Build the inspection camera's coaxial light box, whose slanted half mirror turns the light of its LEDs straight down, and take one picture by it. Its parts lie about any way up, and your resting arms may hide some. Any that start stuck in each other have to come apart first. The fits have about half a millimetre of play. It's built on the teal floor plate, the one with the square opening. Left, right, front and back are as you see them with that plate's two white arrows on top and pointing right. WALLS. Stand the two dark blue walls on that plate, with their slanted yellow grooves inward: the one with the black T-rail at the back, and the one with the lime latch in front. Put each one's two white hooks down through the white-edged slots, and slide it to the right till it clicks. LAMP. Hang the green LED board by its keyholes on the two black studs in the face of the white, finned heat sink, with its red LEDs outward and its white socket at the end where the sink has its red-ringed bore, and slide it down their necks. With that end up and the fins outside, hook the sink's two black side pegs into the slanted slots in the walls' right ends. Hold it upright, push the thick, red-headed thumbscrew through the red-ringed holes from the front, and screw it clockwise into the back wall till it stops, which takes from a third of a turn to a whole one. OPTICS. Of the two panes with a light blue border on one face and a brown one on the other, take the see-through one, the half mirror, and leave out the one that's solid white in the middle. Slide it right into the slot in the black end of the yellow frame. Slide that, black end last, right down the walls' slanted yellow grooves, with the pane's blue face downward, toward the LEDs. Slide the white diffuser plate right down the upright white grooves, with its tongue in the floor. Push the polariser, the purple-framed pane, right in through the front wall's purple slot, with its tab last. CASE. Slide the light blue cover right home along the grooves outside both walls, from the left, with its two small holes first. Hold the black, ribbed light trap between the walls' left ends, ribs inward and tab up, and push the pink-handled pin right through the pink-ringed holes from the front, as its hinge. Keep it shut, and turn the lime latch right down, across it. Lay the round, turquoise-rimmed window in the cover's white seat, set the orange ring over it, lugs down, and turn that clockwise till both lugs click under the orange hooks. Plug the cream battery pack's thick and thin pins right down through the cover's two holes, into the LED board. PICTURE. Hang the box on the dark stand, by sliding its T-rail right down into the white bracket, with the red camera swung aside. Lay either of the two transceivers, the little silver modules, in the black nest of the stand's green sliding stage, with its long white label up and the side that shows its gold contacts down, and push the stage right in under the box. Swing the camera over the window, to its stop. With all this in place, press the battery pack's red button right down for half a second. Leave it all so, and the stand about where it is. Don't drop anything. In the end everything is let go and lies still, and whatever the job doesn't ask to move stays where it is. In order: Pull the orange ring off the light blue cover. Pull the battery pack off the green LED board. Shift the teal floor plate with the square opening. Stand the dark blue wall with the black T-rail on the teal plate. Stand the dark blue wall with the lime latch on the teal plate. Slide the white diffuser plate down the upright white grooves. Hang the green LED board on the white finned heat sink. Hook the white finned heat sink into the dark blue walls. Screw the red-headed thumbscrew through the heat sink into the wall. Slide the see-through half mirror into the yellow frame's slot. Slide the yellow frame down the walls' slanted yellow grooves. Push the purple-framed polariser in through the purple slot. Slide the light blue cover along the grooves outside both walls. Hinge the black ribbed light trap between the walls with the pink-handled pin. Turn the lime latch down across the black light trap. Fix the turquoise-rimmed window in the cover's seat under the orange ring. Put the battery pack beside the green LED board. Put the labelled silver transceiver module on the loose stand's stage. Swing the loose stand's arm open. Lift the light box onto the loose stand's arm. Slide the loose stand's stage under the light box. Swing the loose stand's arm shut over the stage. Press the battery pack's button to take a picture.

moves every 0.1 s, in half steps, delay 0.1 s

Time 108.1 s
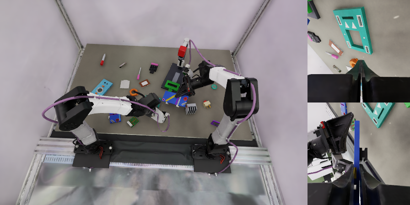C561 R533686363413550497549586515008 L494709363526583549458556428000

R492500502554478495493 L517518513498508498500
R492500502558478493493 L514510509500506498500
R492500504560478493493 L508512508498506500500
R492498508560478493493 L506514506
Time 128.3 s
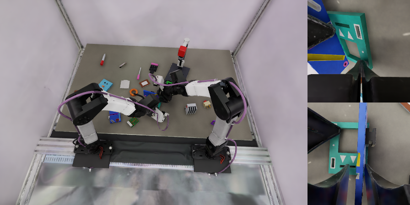C561 R510710373426566515526507596027 L495715368530580553460560431000

R475468531517500513500 L492512494
R477468529515500513500 L492512492
R481472525513498511500 L492512492
R485478519510498510500 L492512492
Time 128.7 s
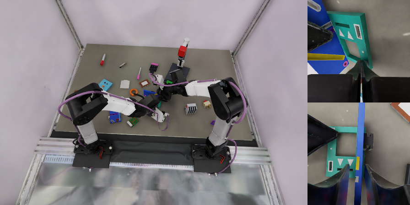C561 R508708375424563518526504597027 L495715368530580553460561431000

R489482515506500506500 L492512492
R492488510 L494512492
R496492506 L492512492
L492512492
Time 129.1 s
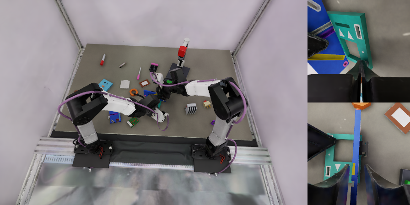C561 R507706377422560520526501597027 L495715368530580553460561431000

R502502498 L492512492
R502504496 L492512492
R502504496 L492512492
R502504496 L492512492
R502504498 L492512492
R502504498 L492512492
R502502498 L492512492
R502502498 L492512492
R502504498 L492512492
R502482498500500498514 L492512494496500504540
R502462498500500498514 L492512492496500504540
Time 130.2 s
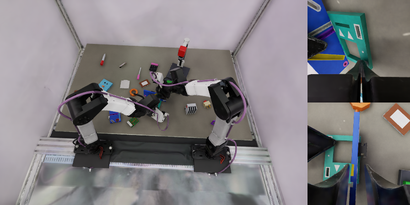C561 R507706377422560519526502597035 L496713369531577555462563433020

R502442500500500500510 L492514490494500504540
R500424504 L485530475486504509540
R500406508504506508500 L483532473484504509540
R501396512507510514500 L480540465480504511533
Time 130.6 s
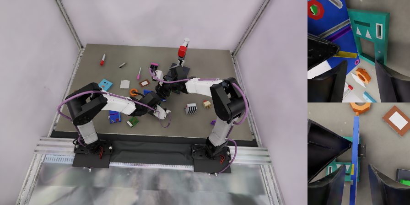C561 R506699378422560519526503597040 L498709373532573561465569436069

R505390514505514518500 L476542455475506515514
R507388516503516522500 L476528459477506515510
R507384520503518524500 L476518457477506515508
R509380518503518526500 L470512451477506515507
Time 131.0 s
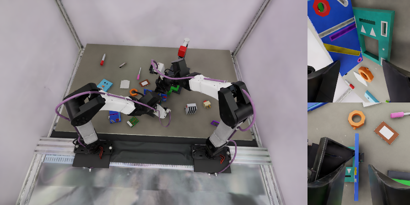C561 R505686379419553525531503595040 L497708372532574560464568436080

R515378515503518526500 L468504449477504513500
R517376515503518526500 L472490451480504511500
R514402509503514520500 L489470473492500500500
R514404505503514522500 L495460484496496496500
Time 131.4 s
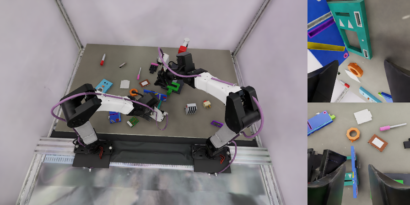C561 R506671382416544532538506592040 L491712365525583550458555428083

R516404501503512522500 L500448496500490490500
R520392501503514524500 L502438504501488486500
R518402505507512522500 L512436509503490482500
R520394501509512522500 L517426519505484478500
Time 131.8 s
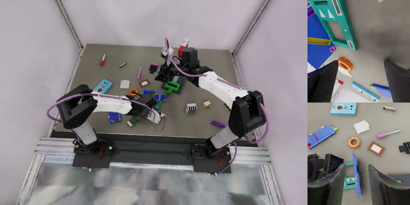C561 R507660382415537536543510590040 L485712361517588544457547423083

R522394495507510524500 L522414533507476472500
R524384495507512526500 L520402543507470470500
R522400497509510522500 L532402547512476467500
R522396493509510522500 L534396548516474463500
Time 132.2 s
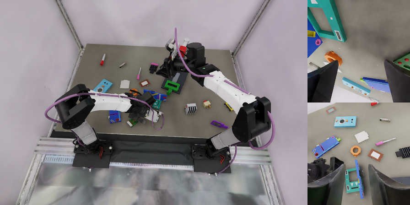C561 R509649381413529540545513588040 L480711360511592538465539415083

R523396487509508522500 L530394547516472463500
R527388487507510526500 L524390549514468463500
R525402489509510522500 L533394553518474463500
R520428491509508516500 L524396551516468463500
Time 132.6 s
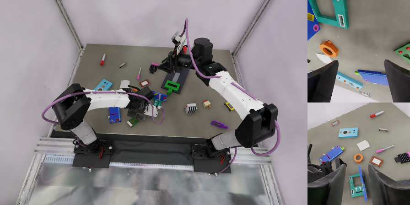C561 R511637379412521543547517587040 L476707361508593536478536409083

R514456497508504510500 L512400547514462465500
R510472504506504506500 L504408548510452463500
R510476506508504504500 L502414550510446463500
R510476508508504504500 L500424548510446463500
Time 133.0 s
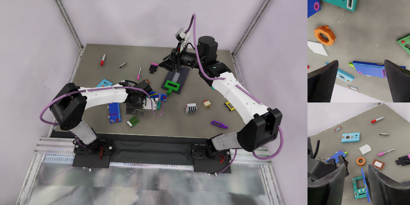C561 R511635378412519544547519586040 L470704362502595530502530405083

R510476508508504504500 L502432546512446465500
R508476506508502504500 L502436546512446465500
R504480502508502502500 L504438546514446467500
R502486498 L506438548514444467500
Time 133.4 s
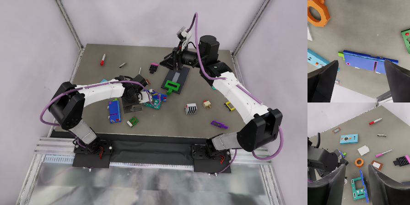C561 R512633379413517546548517586040 L463703361498597524525524406083

R500494498 L506440548517444469500
L506442548517444471500
R498504502 L504446548515444471500
R498506502 L504446548515446473500
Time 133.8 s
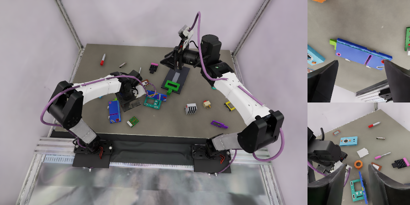C561 R513631379412515546548516586040 L458702360496598518551517416083

R498506502 L504448548515446475500
R500508502 L504450548517446477500
R500508502 L504454546515446479500
R500508502 L502456548515444481500
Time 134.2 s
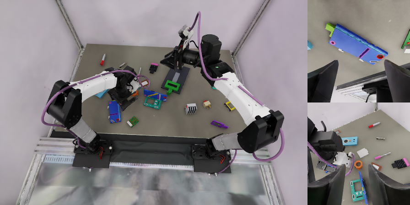C561 R513631379412515546548516586040 L452701358495599510575511435083

R500508502 L502454548515444481500
R500508502 L502456548517444483500
R500508502 L500456548517446483500
R500508502 L500464548517446485500
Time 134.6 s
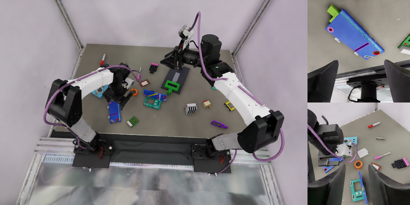C561 R513631379413515546548516586040 L449700357494600503589507455083

R500508500 L500472550517446485500
R500508500 L500488550517446487500
R500506500 L500502552518446489500
R500506500 L507498554522462491500
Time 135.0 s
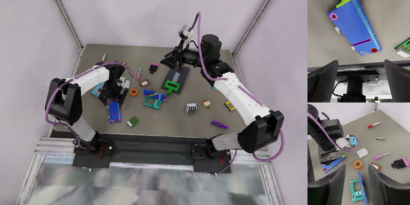C561 R513631379413515546548515586040 L446701356496600496598504481083

R500506500 L504506550522464491500
R500506500 L507506554524468493500
R500506500 L505508556524468493500
R500506500 L507502562528476493500
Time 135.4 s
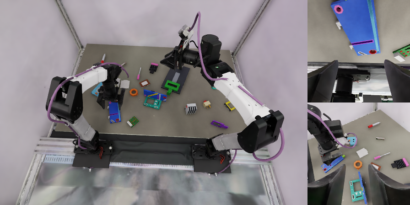C561 R513631379413516546548515586040 L443704353496599489600504500083

R500504500 L509500564530480493500
L509498564530482493500
L507500564530482495500
L505502564528480495500
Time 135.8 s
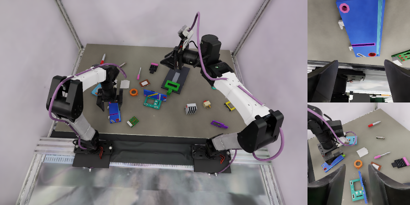C561 R513631379413516546548516586040 L443706352498599487600504509083

L503504564528480495500
L505500566530484495500
L507494566530490497500
L511490568532496496500
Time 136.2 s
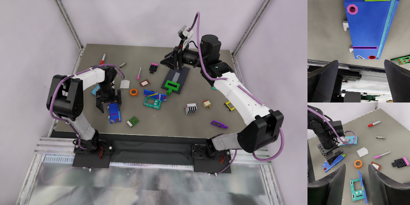C561 R513632379413516546548516586040 L442708352499599485598504518083

L511488568532500496500
L511486568534502496500
L511486568534502496500
L509486566532502496500
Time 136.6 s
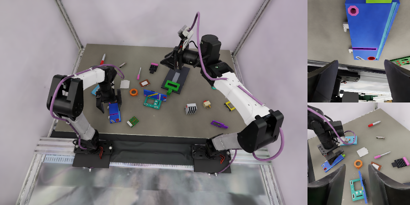C561 R513632379413516546548516586040 L442709353499599486598504519083

L509484558528502497500
L506484548524502497500
L504486532518502499500
L501492516510502500500
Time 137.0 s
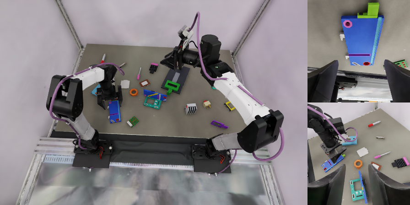C561 R513632379413516546548516586040 L444707359501600497598499519083

L498498504
hold
L498502496
L500502496
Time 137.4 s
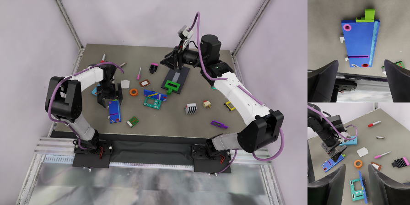C561 R513632379413516546548516586040 L444707360501600499598499519083

L500502496
L500502496
L500502496
L500502496
L500502496
L500502496
L500520496
L500534498
L500546496498502502500
L498554494
L498548492
L498540494
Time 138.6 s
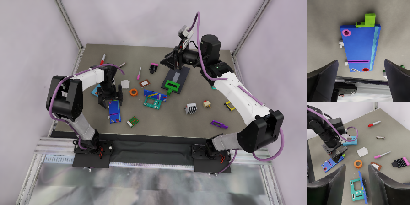C561 R513632379413516546548516586040 L444711360501600499598499518083

L498536496
L498536494
L498538492
L498536490
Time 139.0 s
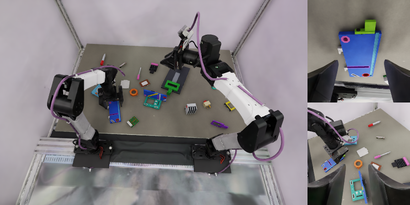C561 R513632379413516546548516586040 L444714361501600500598499518083

L498534490
L498528490
L498524490
L497520488
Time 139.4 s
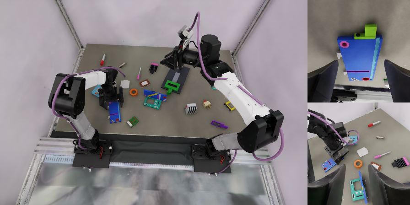C561 R513632379413516546548516586040 L444716361501600501598499518083

L495520488
L495518486494498502500
L495518486494498502500
L497516486494500502500
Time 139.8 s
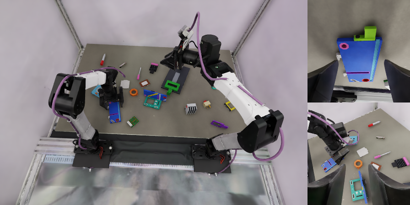C561 R513632379413516546548516586040 L444717361501600500598499518083

L498510492
hold
hold
hold
L500502500500500500465
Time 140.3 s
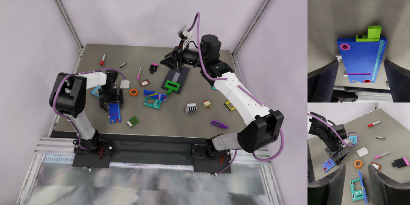C561 R513632379413516546548516586040 L443718360500600498598500518083

L500502500500500500465
L500502500500500500474
L498502498500498502488
L498502498500498502488
